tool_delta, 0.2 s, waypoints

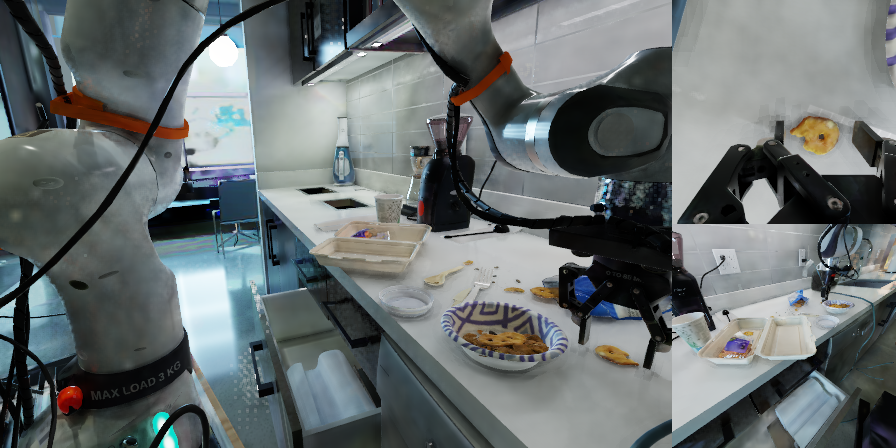R 346 274 398, -1 100 0, -63 0 77, 60. Camera 290, -1 24 97, 100 4 0

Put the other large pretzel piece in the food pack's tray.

R494496512501499500501
